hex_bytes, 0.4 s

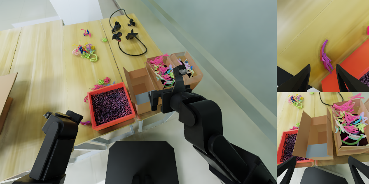R 88 349 196, -34 63 70, 94 18 29, 99. L -318 559 128, -8 97 23, 37 -19 91, 48. Base. Camera 623, 0 87 49, 100 0 0

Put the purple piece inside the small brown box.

8008008008008008000117E57D99A17F47DD79A84F800800800
